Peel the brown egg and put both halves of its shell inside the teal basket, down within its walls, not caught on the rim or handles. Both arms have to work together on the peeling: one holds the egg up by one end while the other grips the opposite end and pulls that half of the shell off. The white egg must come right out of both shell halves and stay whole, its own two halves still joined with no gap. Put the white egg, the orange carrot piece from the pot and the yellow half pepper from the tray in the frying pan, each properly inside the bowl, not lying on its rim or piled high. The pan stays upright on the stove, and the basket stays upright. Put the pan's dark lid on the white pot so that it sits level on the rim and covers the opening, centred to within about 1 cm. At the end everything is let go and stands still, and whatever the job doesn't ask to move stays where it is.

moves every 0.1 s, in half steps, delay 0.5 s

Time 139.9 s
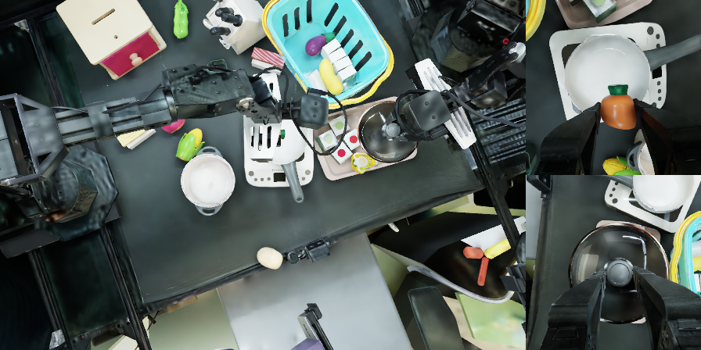C587 R555670284451583474453500589026 L502688285524596489497490401030

L513510501
L525518502
L540536503502498501490
L549554501
L544564499
L535568493
L521566491
L510560491
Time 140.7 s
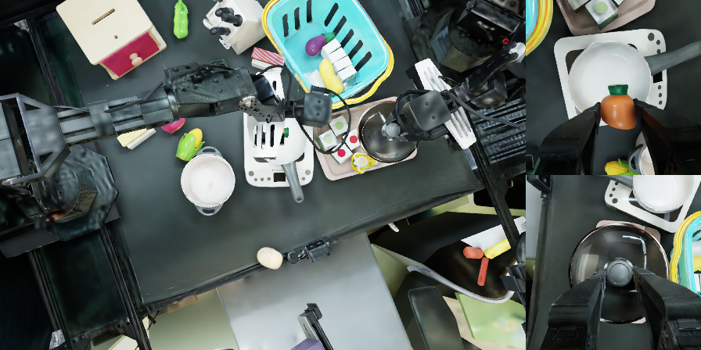C587 R555670284451583474453500589026 L506688286526596491498491400030

L505554489
L500556489
L497554486498502506490
L496548488498502506490
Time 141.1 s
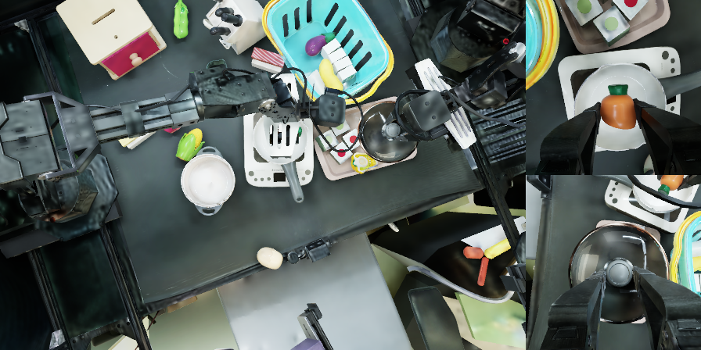C587 R555670284451583474453500589026 L512697287526596491499492400030

L495540487498502506490
L493532486497502507490
L493528486497502507490
L491526485498502506490
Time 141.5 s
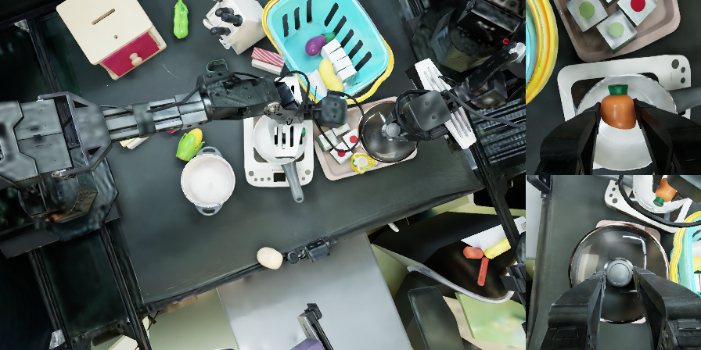C587 R555670284451583474453500589026 L514702288528596492499492400030

L495524487498502506514
L495524487498502506511
L495520487498502506509
L495512491
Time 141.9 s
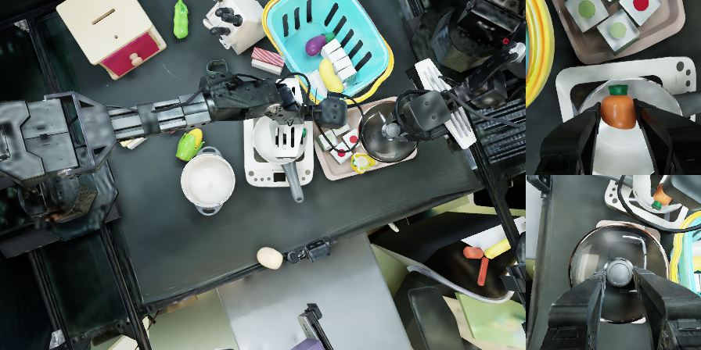C587 R555670284451583474453500589026 L514703288527596492499492400030

L495508496
L496506498
L497492501
L500478500
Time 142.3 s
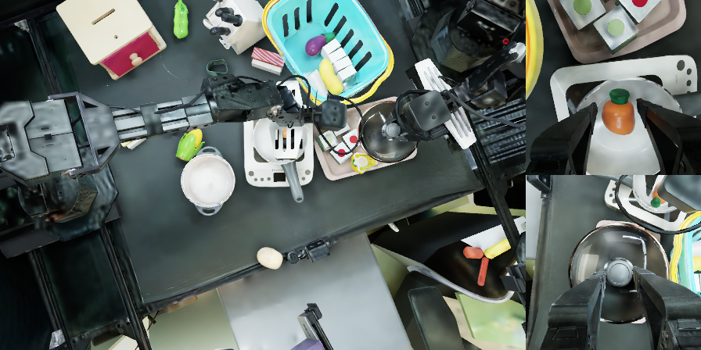C587 R555670284451583474453500589026 L514706287526596491498491400040

L502440501
L506406502
R482504497 L502382473502504490500
R462506493 L493378443504510484500
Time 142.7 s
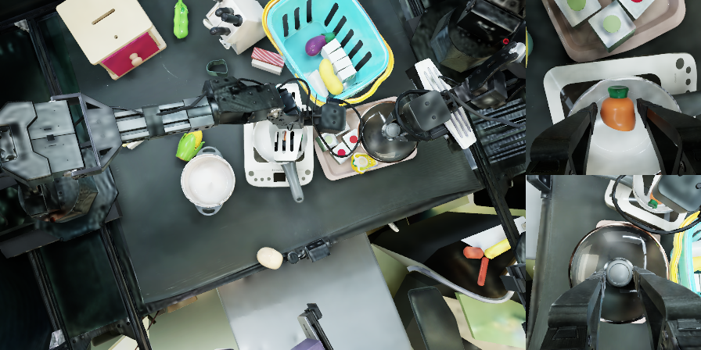C587 R555670284451583474453500589026 L513706286524597490498491400040

R429512488 L479416403504518480507
R403512484 L466460373503522482507
R380512481 L462486366503524482508
R369514476 L462492366503524482500
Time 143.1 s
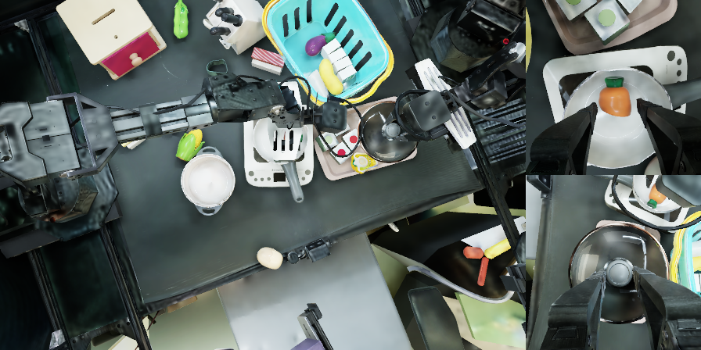C587 R554671284451583474452499588026 L511696284523597489497490401040

R365516477 L462492367502524479506
R361514475 L461494369501524481500
R362514478496502500490 L461496369501522481506
R360512477 L461500369501522481505
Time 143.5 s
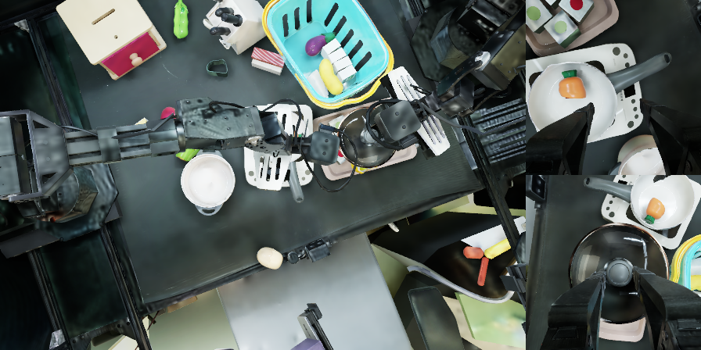C587 R541674281452584475451499587026 L506690265529595488485492401048

R362512478496504500490 L465520384502520484505
R362510478496504500490 L472536404502518486500
R369508481495504502490 L482548445501510492500
R379504485495504502490 L493550475500504496500
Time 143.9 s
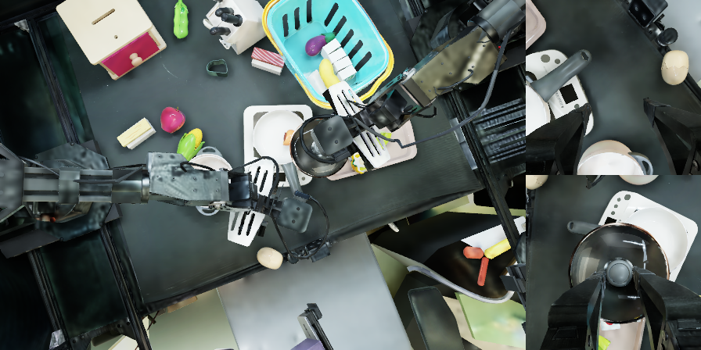C587 R518678276453584474451499587026 L499691242536592484469495405055

R405498489495502502490 L499538497
R425492493 L503520503
R455486499 L503508503
R476480501495504502490 L501506503
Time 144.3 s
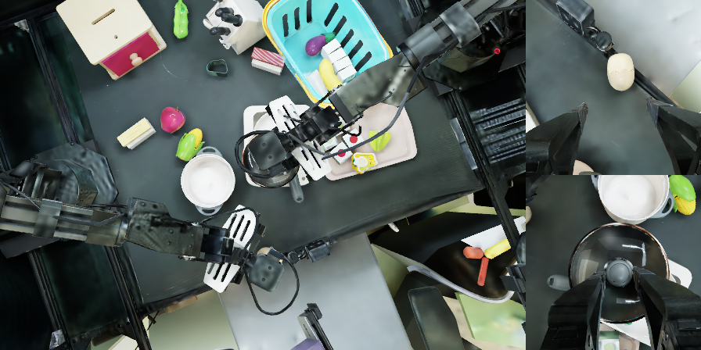C587 R495683271454585474450500587026 L493696223541589479457499410060

R488478504 L500506504
R490478503 L503506503
R491478505 L501504503
R491478505 L501502503
